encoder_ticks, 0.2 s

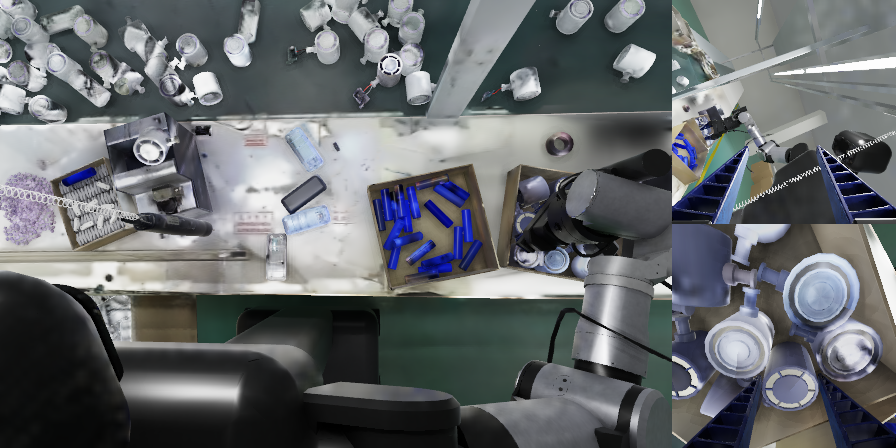R joints 0 -52 -10 -78 -56 80 22, 229 -530 48, -2 -3 -100, -78 63 0, 59. L joints -30 57 -2 -59 159 100 107, 376 251 473, 10 -96 25, -33 21 92, 70. Camera 154 -198 855, 10 6 -99, 0 -100 -6
2043,1451,1934,1163,1416,2955,2298,59,1707,2701,2023,1375,3854,3181,3263,70

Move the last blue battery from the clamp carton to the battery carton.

2064,1428,1910,1113,1396,2990,2320,59,1707,2701,2023,1375,3854,3181,3263,70
